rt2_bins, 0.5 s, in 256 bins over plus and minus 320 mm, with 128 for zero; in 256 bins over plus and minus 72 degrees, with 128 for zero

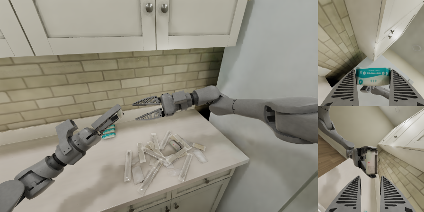R 517 121 352, -21 97 -13, 67 24 70, 56. L 481 186 376, 59 -71 39, -68 -17 71, 94. Base. Camera 52 22 651, 86 1 -50, 1 -100 -1

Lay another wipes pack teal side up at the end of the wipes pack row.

0 128 128 129 128 128 128 132 129 127 126 129 130 128 68 128 128 128
